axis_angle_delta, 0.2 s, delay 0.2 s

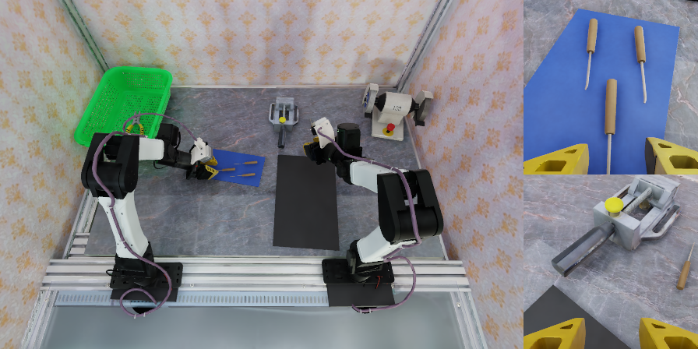R 390 -199 110, 72 45 -53, 54 -84 2, 28. L 349 127 36, 6 -84 -54, -100 -8 1, 30. Camera -187 -30 928, 49 0 -87, -2 -100 -1

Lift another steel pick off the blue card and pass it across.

right position: -7.5 5.8 2.4; rotation: 0.01 0.05 1.00 36.2; gripper: 3.1
left position: 0.0 0.0 0.0; rotation: -0.60 -0.73 -0.31 0.2; gripper: 3.0
